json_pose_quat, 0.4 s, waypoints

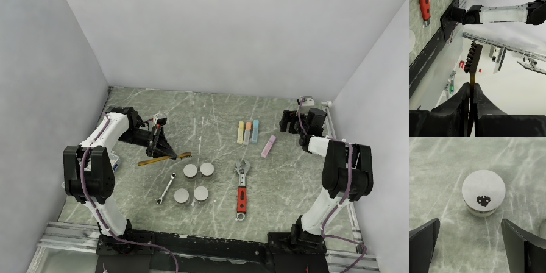R 490 -364 69, 89 6 -46, 7 -100 -1, 76. L 249 130 219, -16 -96 -24, 13 -26 96, 6. Camera -109 26 901, 53 0 -85, -1 -100 0
{"right": {"position": [0.490, -0.364, 0.069], "rotation": [0.022, -0.853, -0.027, -0.521], "gripper": 0.076}, "left": {"position": [0.249, 0.130, 0.219], "rotation": [0.609, 0.787, 0.002, -0.101], "gripper": 0.006}}

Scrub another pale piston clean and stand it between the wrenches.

{"right": {"position": [0.498, -0.373, 0.084], "rotation": [0.014, -0.844, -0.021, -0.536]}, "left": {"position": [0.248, 0.130, 0.219], "rotation": [0.606, 0.789, 0.004, -0.106], "gripper": 0.000}}
